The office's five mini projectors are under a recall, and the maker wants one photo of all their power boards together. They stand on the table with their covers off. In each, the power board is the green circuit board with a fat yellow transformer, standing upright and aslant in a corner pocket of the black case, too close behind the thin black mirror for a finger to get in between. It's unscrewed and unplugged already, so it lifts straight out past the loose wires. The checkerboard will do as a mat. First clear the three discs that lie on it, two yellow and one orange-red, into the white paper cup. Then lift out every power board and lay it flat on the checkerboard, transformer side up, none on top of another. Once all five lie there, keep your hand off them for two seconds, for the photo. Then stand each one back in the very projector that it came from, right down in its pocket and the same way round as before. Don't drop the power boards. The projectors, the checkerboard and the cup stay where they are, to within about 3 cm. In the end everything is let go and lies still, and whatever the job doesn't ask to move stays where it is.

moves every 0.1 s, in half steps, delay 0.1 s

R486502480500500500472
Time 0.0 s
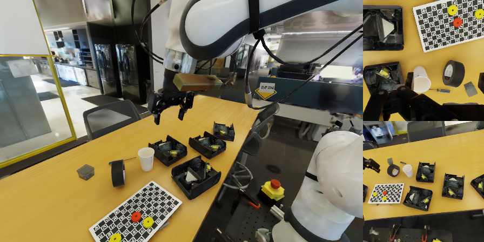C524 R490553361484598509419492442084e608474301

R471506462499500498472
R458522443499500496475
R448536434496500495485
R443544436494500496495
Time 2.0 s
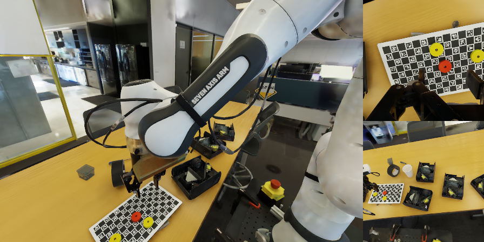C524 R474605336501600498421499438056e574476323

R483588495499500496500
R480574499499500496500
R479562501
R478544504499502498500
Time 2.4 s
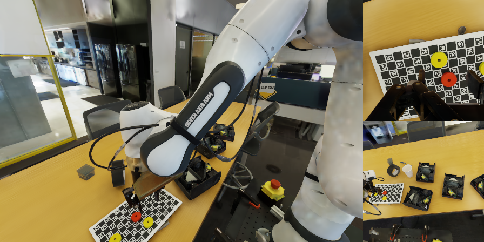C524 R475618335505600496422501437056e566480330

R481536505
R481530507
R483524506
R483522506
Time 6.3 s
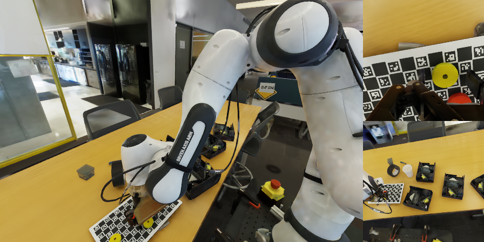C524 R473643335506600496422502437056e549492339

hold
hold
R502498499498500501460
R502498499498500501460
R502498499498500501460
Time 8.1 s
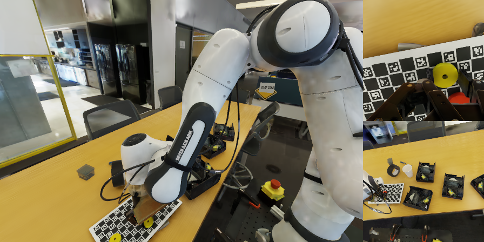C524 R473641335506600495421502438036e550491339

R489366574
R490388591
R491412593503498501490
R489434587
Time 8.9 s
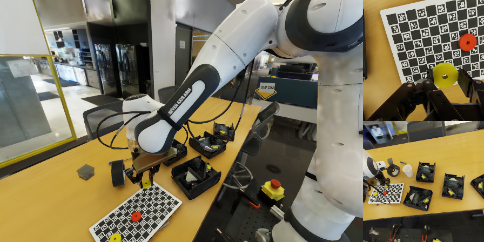C524 R468617359503600497421501439036e561484338

R477472594500496500490
R475478594
R473486595500496500490
R472490598
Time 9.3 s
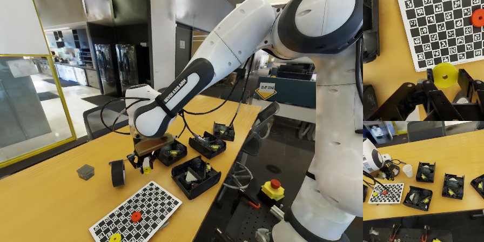C524 R466612372502600498421501439036e561485341

R472492599500496500490
R471496602
R472498604501496502490
R471500606
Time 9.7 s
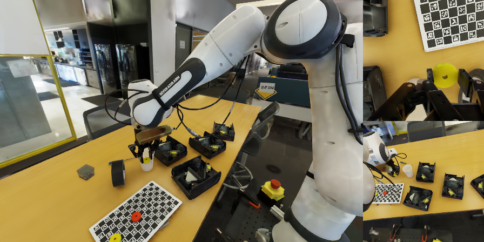C524 R463611386501600498421500439036e559488346

R472506604
R473510595
R475514584504496499490
R479514571504496499490
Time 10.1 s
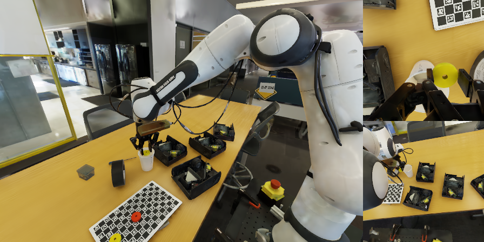C524 R460611400499600498420498439036e557493352

R483510557504494499490
R487512547501494497490
R489512540501494497490
R491512535
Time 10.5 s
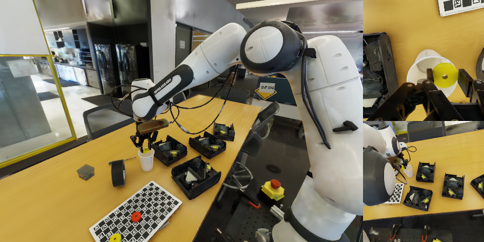C524 R458613406499600498421498439036e554497356

R493512532
R495512532
R496512531
R496512531
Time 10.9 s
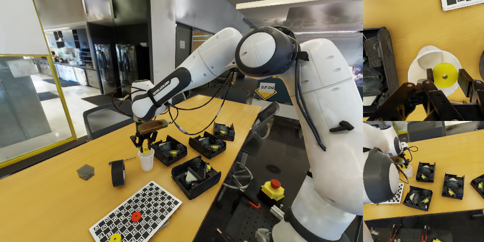C524 R456616409499600498421498439036e553499358

R499508526
R499504522
R500500517
R502498516503496497490
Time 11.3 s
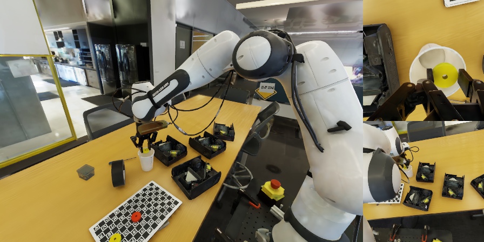C524 R456617411499600498421498439036e552501359

R501498515503496497490
R500498513
R501500508
R499500504
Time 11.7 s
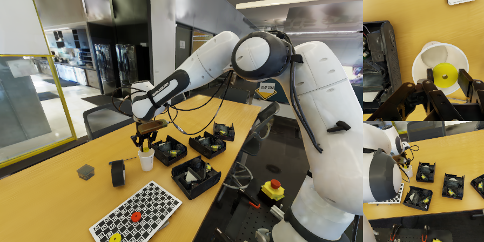C524 R456617412500600499422499438036e552501359

hold
hold
hold
hold
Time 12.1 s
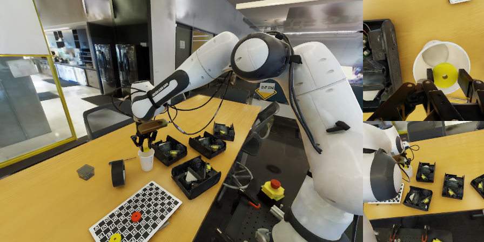C524 R456617413500600499422500438036e551502359

R502508499
R503518501
R503530501
R499540503
R497542503
R493542505
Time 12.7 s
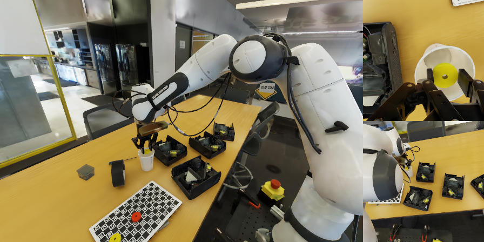C524 R458621412502600498422501438036e551503360

R489538506504500505490
R488532507504500505490
R487522505504502505490
R486518503505502507490
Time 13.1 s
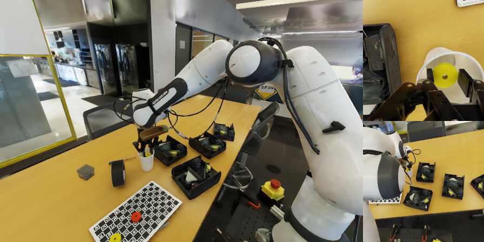C524 R458626412503600498422501437036e550506362

R486518503505502507490
R486516503504502505490
R490518502504502505490
R492518501504502505490
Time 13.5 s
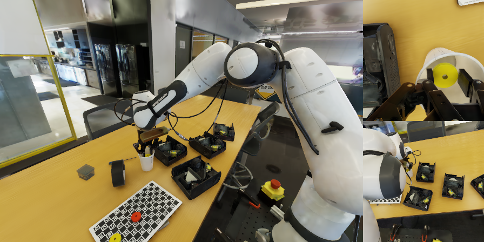C524 R458628412502600498422500437036e549507362

R490516502504502505490
R492514501504502505490
R490510502504502505490
R490506502506502504490
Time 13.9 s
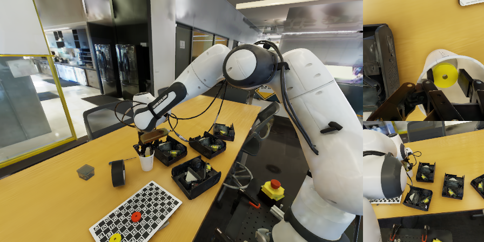C524 R458630412503600497422500437036e549508363

R490504502506502504490
R490504502505502507490
R489504500505502507490
R495504498
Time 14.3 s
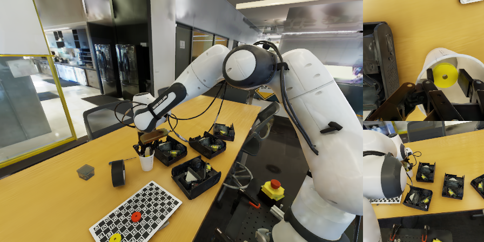C524 R457630413501600498422500437036e549508363

R501504496
R502500495
R503498497
R503496497
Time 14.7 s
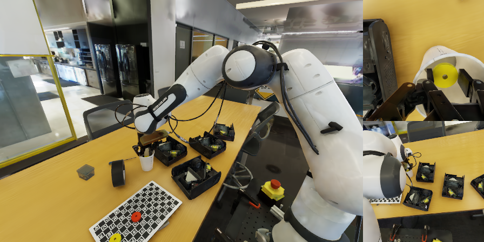C524 R457631413500600500422500437036e548508362

R504494499
R504494499
R504494499
R504494499
R504496499
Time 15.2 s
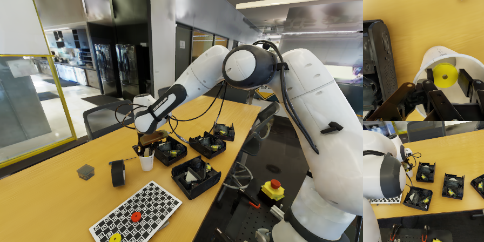C524 R457631413500600500422500438036e548508362

hold
hold
hold
hold
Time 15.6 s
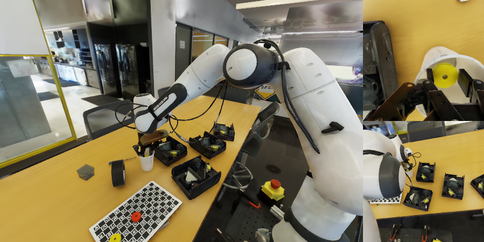C524 R457631413500600500422500438036e549507362

hold
R498500501500500500514
R498500501500500500508
R498500501500500500508
hold
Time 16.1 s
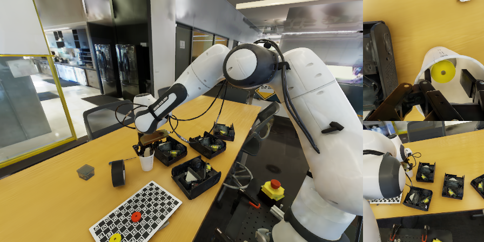C524 R457631413500600500422500438043e549507362

hold
hold
hold
hold
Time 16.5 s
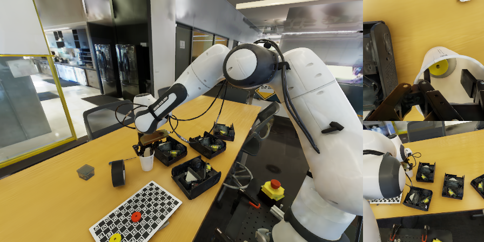C524 R457631413500600500422500438044e549507362

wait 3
R498492501
R498484501
R498462501
R499444498
R503418480
R507400461
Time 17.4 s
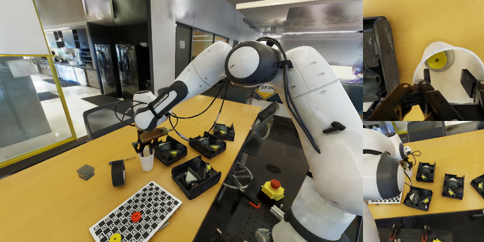C524 R456626414498600502422500438044e550505361

R510416428494498496513
R516440405494498494513
R522466390493498492510
R523486411494498494500
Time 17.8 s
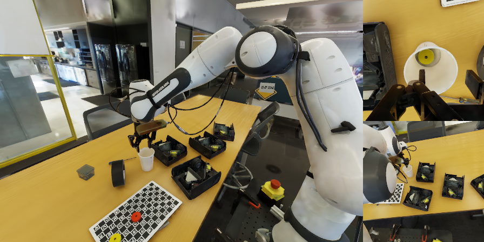C524 R455614407498600501422500437056e552498356

R524494413494498494500
R523496411494498494500
R521496401494498496500
R517496419
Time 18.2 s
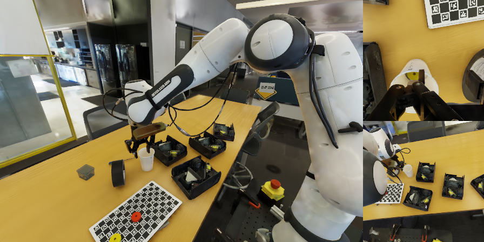C524 R456613394501600500423500436056e554494351

R516498415
R513500414497498499500
R512504404
R510504422497498499500
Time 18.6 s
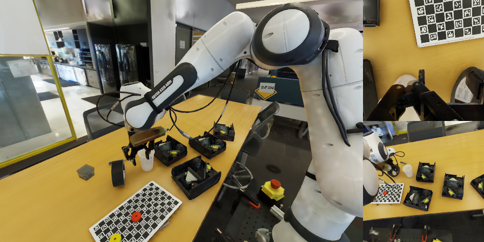C524 R457613382503600499424501435056e555491347

R509508420
R508510418496498499500
R509514407
R507512425
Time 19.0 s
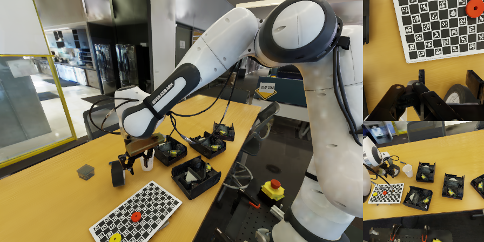C524 R458615370504600498424502435056e555490343

R506516423
R507520421496498501500
R508526412
R506520430
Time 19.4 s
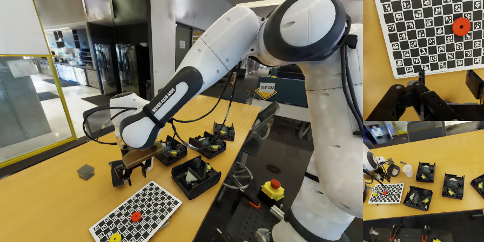C524 R459618359505600497425502434056e554489341

R505530432497498499500
R505534438
R502540442
R500542447
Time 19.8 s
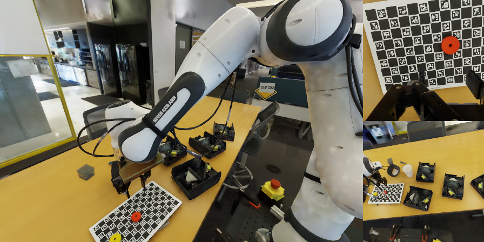C524 R460622349506600496425502434056e553489339

R498538458498498501500
R497538474
R494536483
R494534489
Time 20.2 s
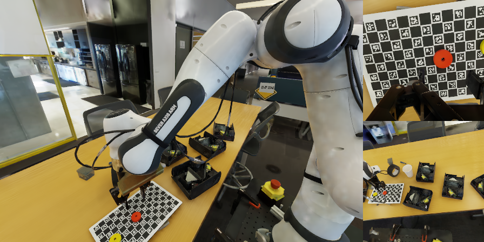C524 R460627343506600495425501434056e551490338

R493532492
R493530492
R493528492
R493528492
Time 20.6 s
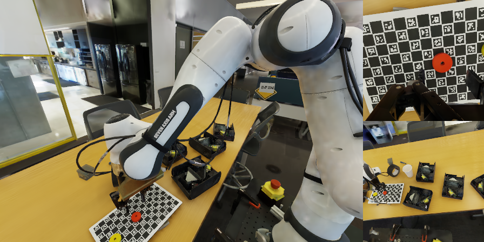C524 R460630342506600494425501434056e550491339

R494524494
R494520496
R493516498
R494512500
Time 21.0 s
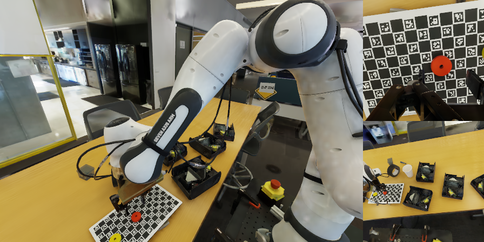C524 R460632341506600494425501434056e549492339

R494510500
R494510500
R494510500
R496508499
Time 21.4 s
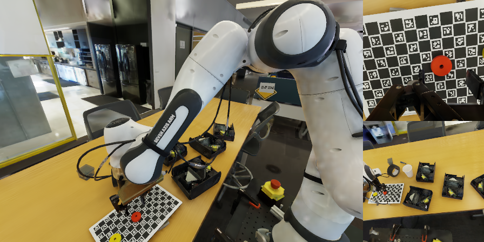C524 R460633341506600495425501433056e548493339

R496506499
R496504501
hold
hold
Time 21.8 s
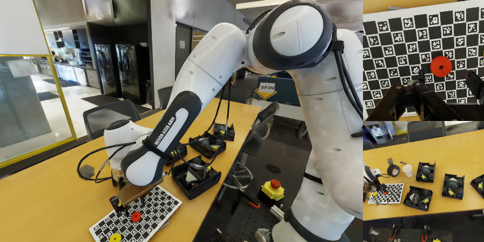C524 R460634341506600495426501433056e548493339

R496498501
R496498499
hold
hold
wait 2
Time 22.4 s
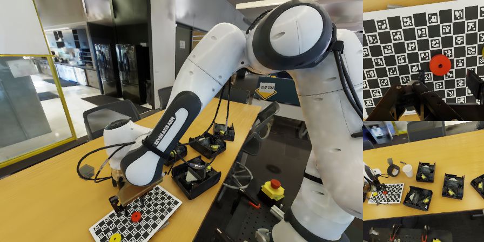C524 R459634341506600495426501433056e548493339

hold
R502508499
R500518500
R500528500
R498534501
R496530499
R496526499
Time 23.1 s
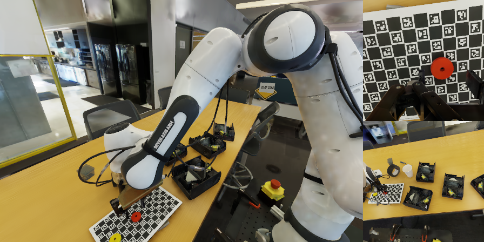C524 R460637341507600495426502433056e546495340

R496522499
R496518499
R499518498
R502518499
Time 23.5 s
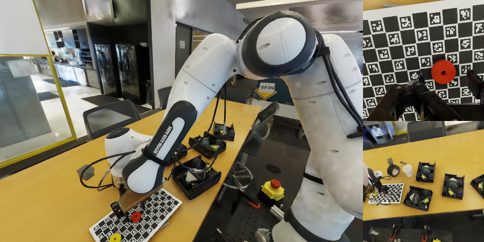C524 R460641341507600495426502433056e544497341

R502514499
R502512499
R502510499
R502506499
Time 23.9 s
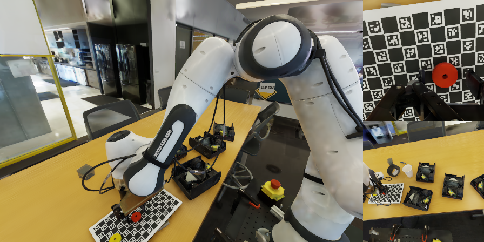C524 R460643341507600495426502433056e543498341

hold
hold
hold
hold
hold
